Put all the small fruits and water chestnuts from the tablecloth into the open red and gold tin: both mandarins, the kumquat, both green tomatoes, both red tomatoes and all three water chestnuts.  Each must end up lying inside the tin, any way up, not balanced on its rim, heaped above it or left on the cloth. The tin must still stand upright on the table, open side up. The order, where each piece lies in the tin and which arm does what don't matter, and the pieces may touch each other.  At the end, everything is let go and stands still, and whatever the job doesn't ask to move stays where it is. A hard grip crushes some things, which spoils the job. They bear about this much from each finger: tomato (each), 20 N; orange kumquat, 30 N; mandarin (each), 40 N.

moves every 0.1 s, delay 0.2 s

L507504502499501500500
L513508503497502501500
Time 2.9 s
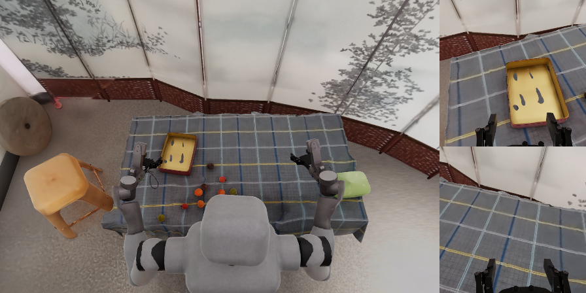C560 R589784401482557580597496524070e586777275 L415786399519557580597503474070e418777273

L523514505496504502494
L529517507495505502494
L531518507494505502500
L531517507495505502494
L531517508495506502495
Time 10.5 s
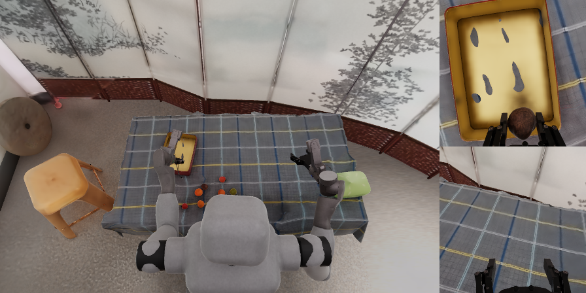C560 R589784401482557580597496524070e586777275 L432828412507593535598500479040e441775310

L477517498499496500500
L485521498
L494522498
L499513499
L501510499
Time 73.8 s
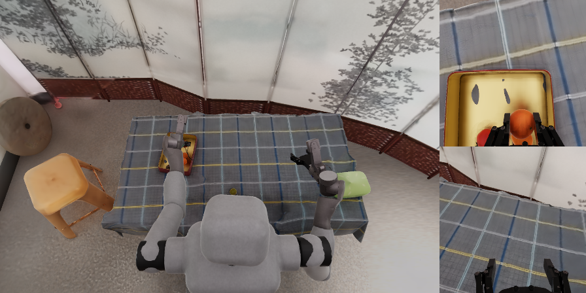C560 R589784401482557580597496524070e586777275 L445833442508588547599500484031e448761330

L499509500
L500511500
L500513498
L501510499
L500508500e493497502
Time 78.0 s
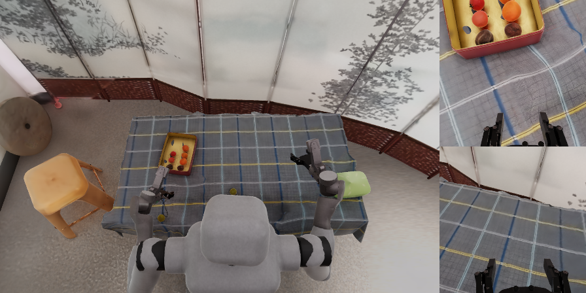C560 R589784401482557580597496524070e586777275 L425828365519587546593500463051e420773254

L491501463e509484466
L493502476e509492480
L495503479499501500500
L495503479
L494504476499501500500
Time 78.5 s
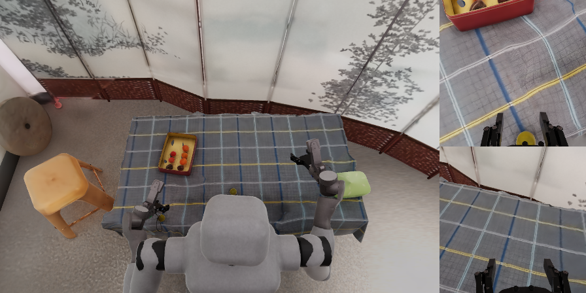C560 R589784401482557580597496524070e586777275 L421829351520587546591500460052e422767241

L497502486
L498505490
L499506491
L498508490
L498507491
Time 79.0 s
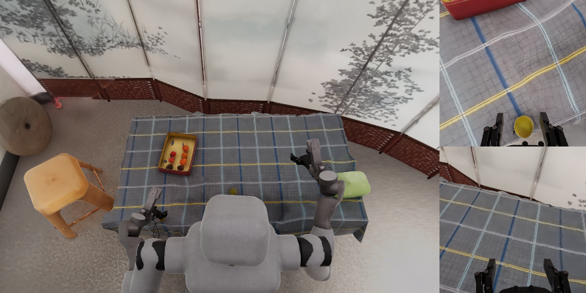C560 R589784401482557580597496524070e586777275 L420830345521587545591500458052e423763236

L498506492
L498505493
L498505493
L498505493
L499504495
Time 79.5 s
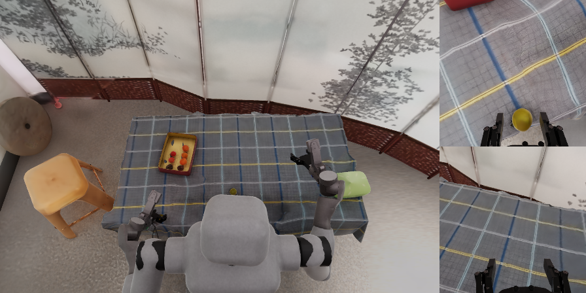C560 R589784401482557580597496524070e586777275 L419833342521587545591500459052e425762233

L500502498
hold
hold
L500509498
L500518497
L501524497
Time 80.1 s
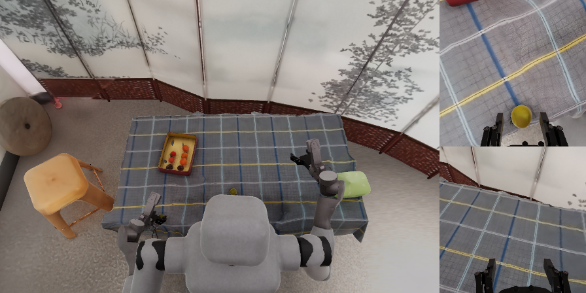C560 R589784401482557580597496524070e586777275 L418836341520587545591500459052e425762233

L501525499
L502519500500501500494
L502512500500501500494
L501506500500500500488
L500503500500500500488
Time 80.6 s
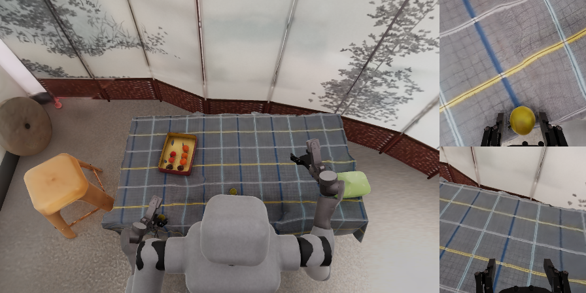C560 R589784401482557580597496524070e586777275 L419844340521587545591500458047e427763234

L501501500500500500488
L501501500500500500488
L501501500500500499488
L501501500500500499488
L501499500500500500494
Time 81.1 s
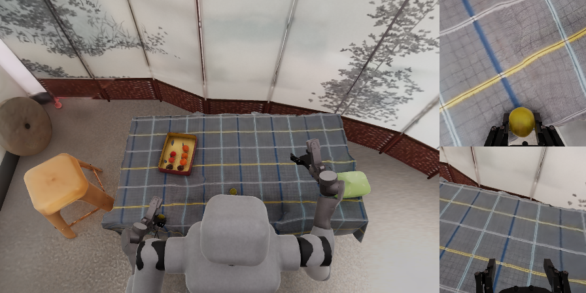C560 R589784401482557580597496524070e586777275 L419845340521587545591500458033e427763234

L500497500500500500494
L500485500500500500494
L500475500500500500504
L500462509
L501454516
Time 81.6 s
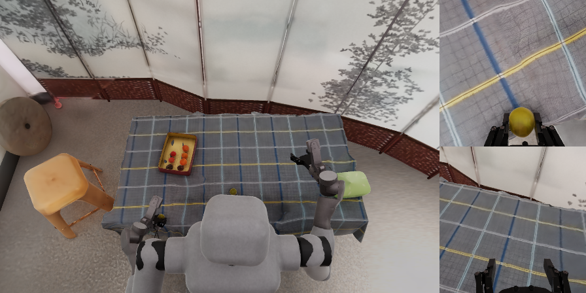C560 R589784401482557580597496524070e586777275 L419838340521587545591499459033e426763234

L500469514
L499488507
hold
hold
L500498510500498500500
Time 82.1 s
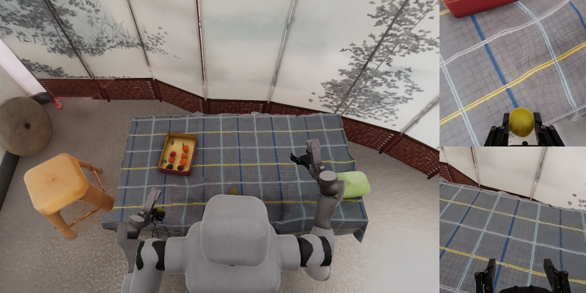C560 R589784401482557580597496524070e586777275 L420829345521587545591500459033e423764237

L500497520500495500500
L502495532501494500500
L503496537501493500500
L504496538501493500500
L504497538501492499500
L504498539502492499500
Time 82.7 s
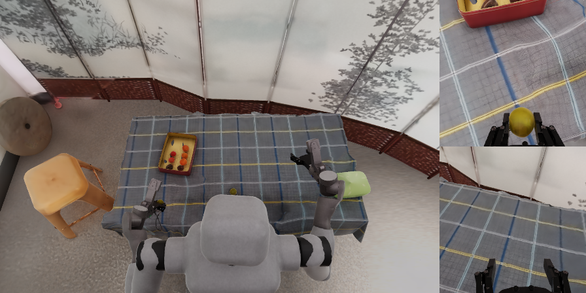C560 R589784401482557580597496524070e586777275 L420827358515587547595500470033e424771246

L505498538502493500500
L505499537501492500500
L505499539501492499500e520515540
L505498538501493499500
L506498538501492498500
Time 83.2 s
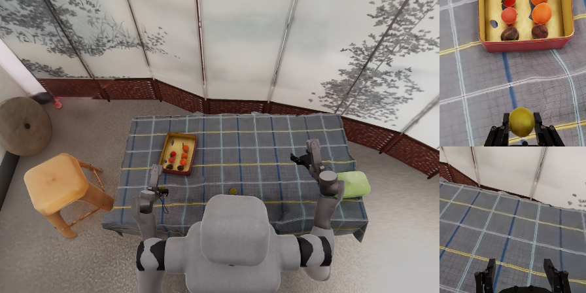C560 R589784401482557580597496524070e586777275 L421827376507586550599501484033e430779264

L505499539501492499500
L506499538501493499500
L506498537501492499500
L505498538501492499500
L506498538501492499500
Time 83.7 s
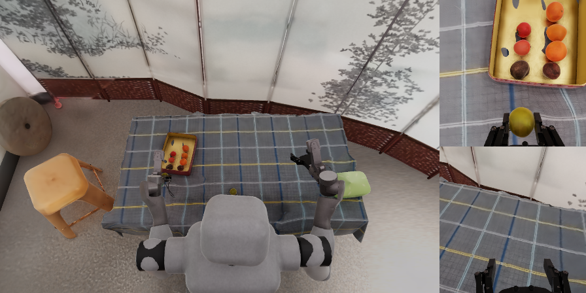C560 R589784401482557580597496524070e586777275 L422827393499586551600502499033e441782283

L504499537501492499500
L506499538501492498500
L504499537501492499500
L505498538501492499500
L505499538501492499500e506484536
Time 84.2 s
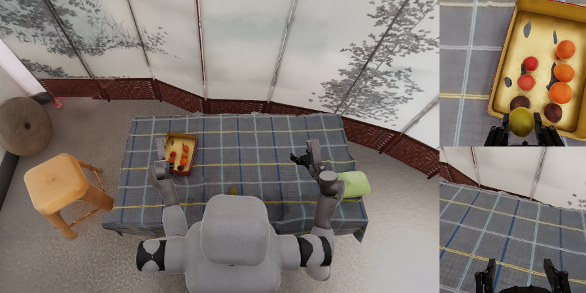C560 R589784401482557580597496524070e586777275 L424827412492585551599501514033e453778302

L505498537501493499500
L503499536500493500500
L504499538500492500500
L505498537501492499500
L505502535501494499500
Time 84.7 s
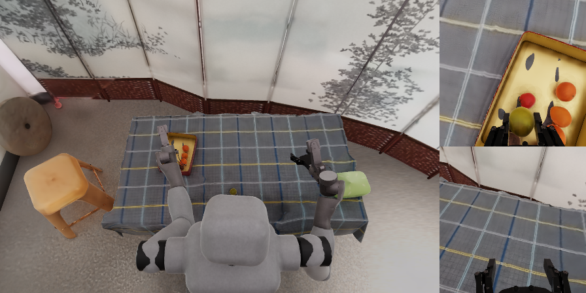C560 R589784401482557580597496524070e586777275 L425827430484585550596501529033e456769319

L504508533500495499500
L503517523499497499500
L502520513
L501522506e482490511
L500512502e487495505
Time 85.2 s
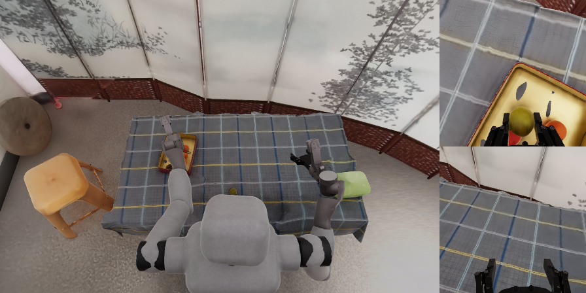C560 R589784401482557580597496524070e586777275 L427833443481585550593500536033e454758333

L495508500
L498509501
L499511500
L499509500
L499507500
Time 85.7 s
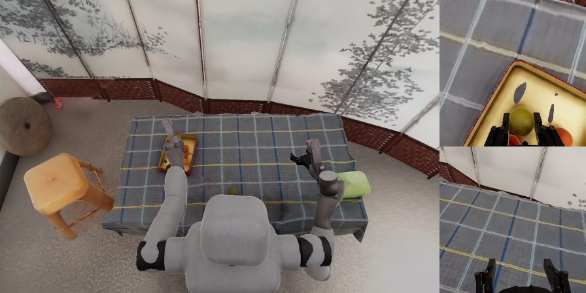C560 R589784401482557580597496524070e586777275 L428840444481585549593500535033e448754337

L499507500
L498507500
L498506500
L499503500500499500517
L499501500500500500517
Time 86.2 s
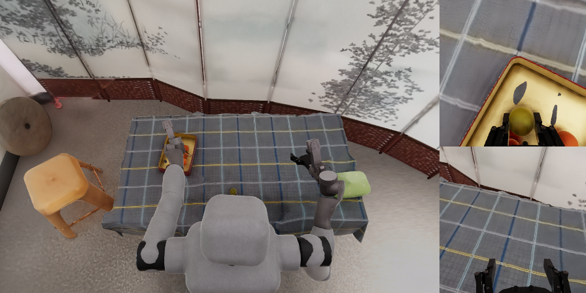C560 R589784401482557580597496524070e586777275 L427843444481585549593500536035e446751339

L499500500500500500512
hold
hold
hold
hold
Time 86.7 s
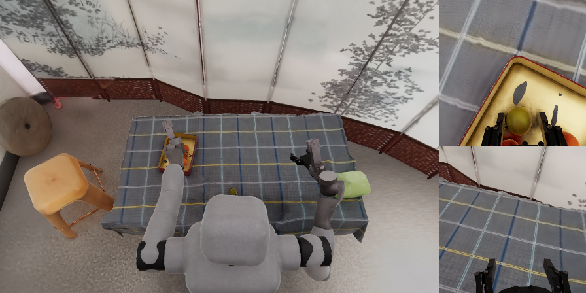C560 R589784401482557580597496524070e586777275 L427843444481585549593500536049e446751339

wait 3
L500487500
L500474500
L504468501502505500500
L507468499502510500500
L513477491501514501500
L521484486501518501500
L524494481500520501500e478526470
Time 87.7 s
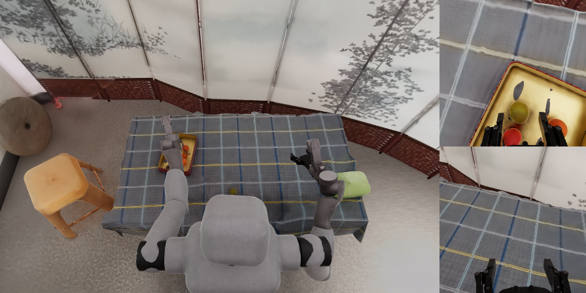C560 R589784401482557580597496524070e586777275 L431829442490585552598499520049e447762329

L522499480500519502500e470522472
L521501479500520503500
L525501479500520502500
L524501479500520501500
L525502479500520501500
